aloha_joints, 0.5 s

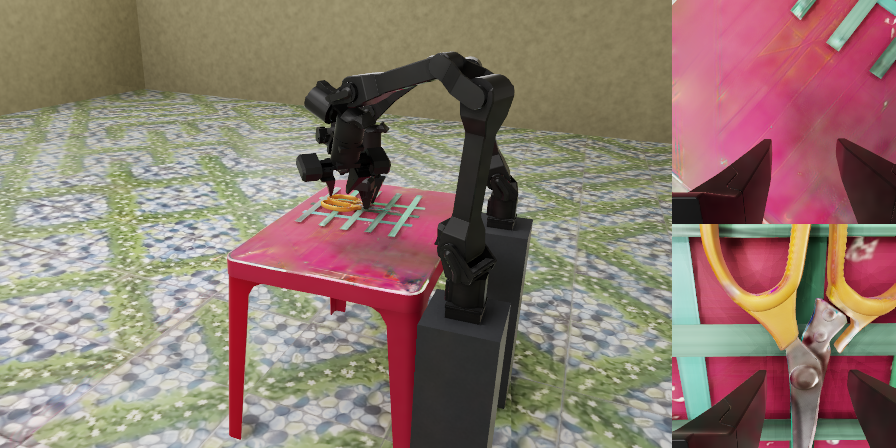R joints 8 110 72 -53 0 5, 335 -184 27, 0 0 -100, 5 -100 0, 42. L joints -19 85 67 -50 12 27, 307 85 146, 27 -32 -91, -75 -66 1, 34. Camera -128 1111 518, 37 -85 -37, -92 -40 0
[-0.332, 1.490, 1.177, -0.878, 0.212, 0.472, 0.39, 0.136, 1.916, 1.260, -0.918, 0.003, 0.087, 0.49]

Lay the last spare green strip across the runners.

[-0.332, 1.490, 1.177, -0.878, 0.212, 0.472, 0.40, 0.134, 1.755, 1.352, -1.076, 0.012, 0.086, 1.00]
